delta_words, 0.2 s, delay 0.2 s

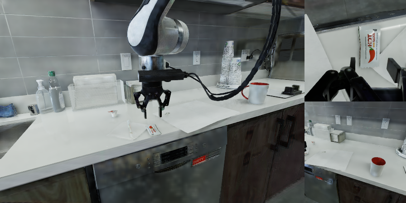R -7 210 533, -1 100 -2, -98 -2 -20, 55. Camera 270, -1 28 96, 100 4 0

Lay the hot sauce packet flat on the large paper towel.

R right 2 up 1 near 17 tipaway 1 ccw 4 tipright 1 open 1
